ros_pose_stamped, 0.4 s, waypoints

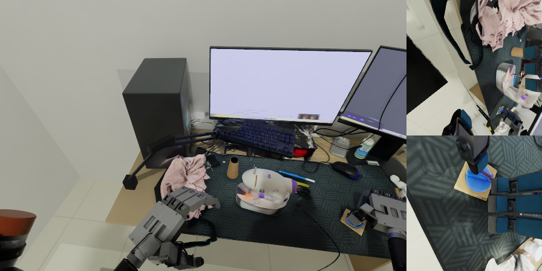R 466 -565 34, 3 -4 -100, -50 87 -6, 12, tips -99 -68 134, -90 -98 127, -59 -104 114, -34 -120 111. L 344 23 155, 0 -42 -91, 99 -10 5, 125, tips -104 41 146, -146 189 136, -116 204 136, -85 217 135. Base. Camera 128 1 743, 75 1 -66, 0 -100 -1
right_pose: {position: {x: 0.4663, y: -0.5648, z: 0.0344}, orientation: {x: -0.258, y: 0.966, z: -0.026, w: 0.011}}
right_gripper: {position: 0.0123}
right_thumb: {thumb_x: -0.0987, thumb_y: -0.0682, thumb_z: 0.1341}
right_index: {index_x: -0.0903, index_y: -0.0978, index_z: 0.1269}
right_middle: {middle_x: -0.0591, middle_y: -0.1038, middle_z: 0.1137}
right_ring: {ring_x: -0.0345, ring_y: -0.1201, ring_z: 0.1108}
left_pose: {position: {x: 0.3439, y: 0.0233, z: 0.1546}, orientation: {x: 0.729, y: 0.649, z: -0.143, w: 0.163}}
left_gripper: {position: 0.1252}
left_thumb: {thumb_x: -0.1039, thumb_y: 0.0410, thumb_z: 0.1460}
left_index: {index_x: -0.1464, index_y: 0.1889, index_z: 0.1360}
left_middle: {middle_x: -0.1160, middle_y: 0.2040, middle_z: 0.1357}
left_ring: {ring_x: -0.0846, ring_y: 0.2170, ring_z: 0.1347}
base: {forward: 0.0000, left: 0.0000, turn_left: 0.000}

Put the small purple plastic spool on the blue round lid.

right_pose: {position: {x: 0.4636, y: -0.5657, z: 0.0222}, orientation: {x: -0.254, y: 0.967, z: -0.025, w: 0.007}}
right_gripper: {position: 0.0129}
right_thumb: {thumb_x: -0.0984, thumb_y: -0.0690, thumb_z: 0.1335}
right_index: {index_x: -0.0904, index_y: -0.0979, index_z: 0.1270}
right_middle: {middle_x: -0.0592, middle_y: -0.1039, middle_z: 0.1138}
right_ring: {ring_x: -0.0340, ring_y: -0.1192, ring_z: 0.1099}
left_pose: {position: {x: 0.3440, y: 0.0239, z: 0.1542}, orientation: {x: 0.728, y: 0.651, z: -0.145, w: 0.162}}
left_gripper: {position: 0.1118}
left_thumb: {thumb_x: -0.1032, thumb_y: 0.0460, thumb_z: 0.1445}
left_index: {index_x: -0.1378, index_y: 0.1758, index_z: 0.1408}
left_middle: {middle_x: -0.1067, middle_y: 0.1887, middle_z: 0.1404}
left_ring: {ring_x: -0.0763, ring_y: 0.2021, ring_z: 0.1384}
